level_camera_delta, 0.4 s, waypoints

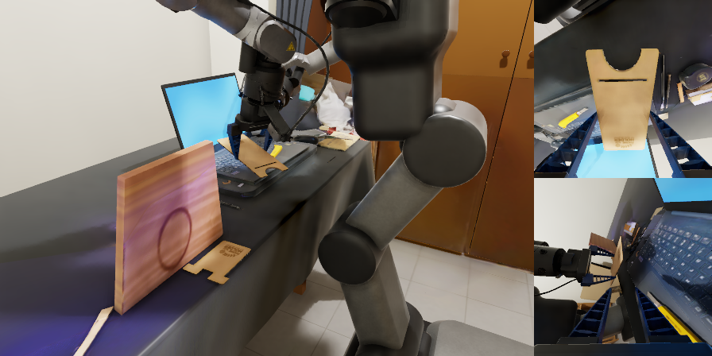R -7 265 1034, -26 38 -89, -28 85 44, 42. L -41 288 880, -15 97 19, -78 1 -63, 88. Camera 402, 0 38 92, 100 0 0

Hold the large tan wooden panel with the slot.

R493503481477522491501 L489492513501535505488
